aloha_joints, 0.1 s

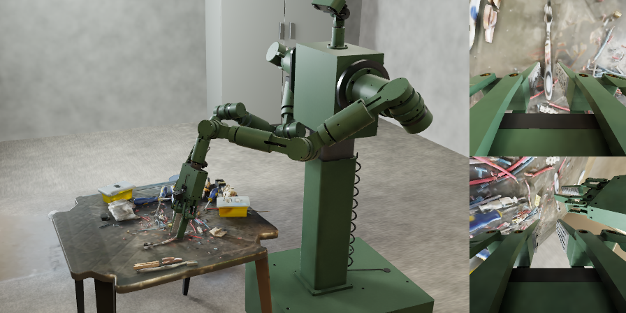R joints 119 -124 73 82 -4 -65 39, 574 -26 118, 63 54 -55, 1 71 71, 27. L joints -137 -117 135 -43 0 85 -66, 620 128 30, 33 9 -94, 27 -96 0, 30. Camera 992 1674 860, -32 -88 -34, -94 34 0
[-2.399, -2.035, 2.357, -0.745, 0.004, 1.479, -1.149, 0.35, 2.068, -2.160, 1.283, 1.429, -0.069, -1.143, 0.676, 0.32]

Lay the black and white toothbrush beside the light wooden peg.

[-2.402, -2.036, 2.357, -0.730, 0.003, 1.468, -1.149, 0.37, 2.068, -2.160, 1.283, 1.429, -0.069, -1.143, 0.676, 0.32]
